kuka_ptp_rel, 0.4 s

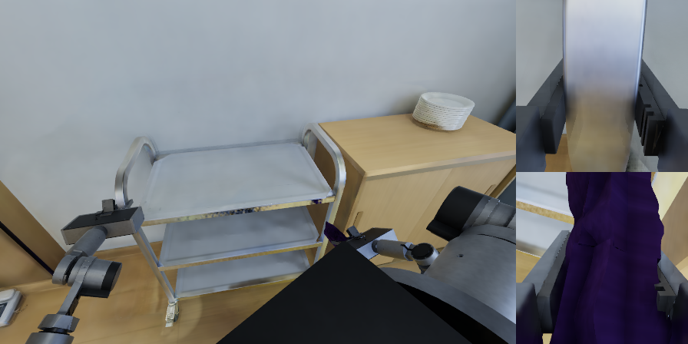R joints 83 -108 -19 -117 40 77 -64, 351 -546 -110, 69 -13 -72, -16 -99 2, 27. L joints -117 -116 120 -62 30 32 -25, 789 9 58, 85 -38 -35, -41 -91 0, 25. Torso joints 410. Base. Head -37 38. Camera 129 -37 569, 64 -46 -61, -59 -81 -1

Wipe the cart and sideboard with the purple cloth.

R: PTP_REL {A1 5.46, A2 -7.84, A3 -3.17, A4 24.77, A5 11.37, A6 -26.59, A7 -23.73}
R: GRIP(0.0)
L: GRIP(0.0)
